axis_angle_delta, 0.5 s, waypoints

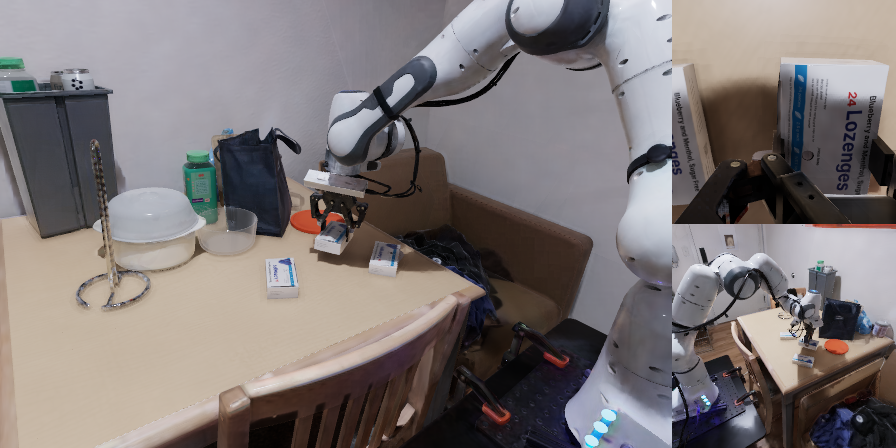R 659 6 56, 2 4 -100, 84 55 4, 60. Camera -59 643 522, 68 -61 -41, -64 -77 7

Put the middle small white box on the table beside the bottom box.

position: 1.0 -0.2 -2.6; rotation: -0.86 0.40 -0.32 2.2; gripper: 2.0
